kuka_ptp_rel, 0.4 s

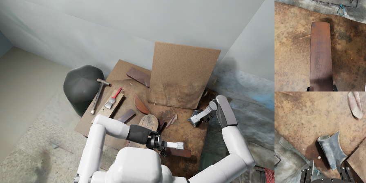R joints 75 61 -88 -64 -7 -26 77, 460 -441 138, 1 0 -100, 86 50 0, 51. L joints -72 2 110 -96 -79 47 11, 229 -186 69, -1 -41 -91, -100 5 -1, 51. Camera 18 25 1260, 49 1 -87, 7 -100 2

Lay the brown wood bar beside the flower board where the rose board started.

R: GRIP(50.5)
L: PTP_REL {A1 3.03, A2 -1.18, A3 1.32, A4 3.61, A5 4.21, A6 -1.37, A7 -2.08}
L: GRIP(30.2)
